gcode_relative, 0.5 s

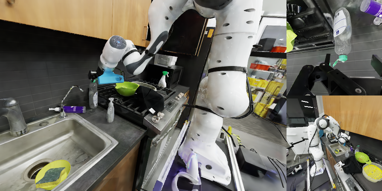R 642 -1 383, 66 -29 -70, 40 91 0, 81. Camera 64 504 607, 41 -83 -37, -86 -49 14

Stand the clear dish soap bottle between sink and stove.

G91 G1 X21.3 Y-13.5 Z-5.6 A-0.6 B-0.9 C0.3 S79.8
